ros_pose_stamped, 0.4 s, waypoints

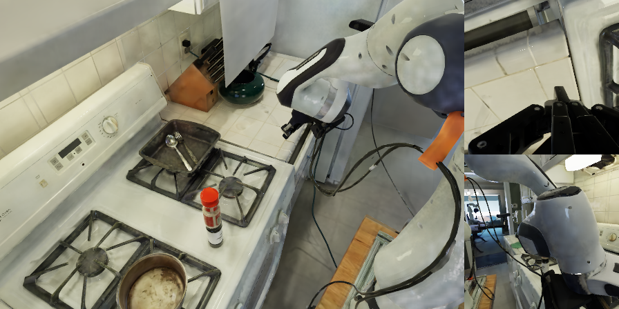R 468 -328 96, 35 0 -94, 16 99 6, 0. Camera 151 396 783, 43 -56 -71, -79 -61 0
pose: {position: {x: 0.4679, y: -0.3277, z: 0.0956}, orientation: {x: 0.084, y: 0.981, z: 0.017, w: 0.175}}
gripper: {position: 0.0000}

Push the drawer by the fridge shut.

pose: {position: {x: 0.3674, y: -0.4102, z: 0.0601}, orientation: {x: 0.040, y: 0.966, z: 0.009, w: 0.257}}
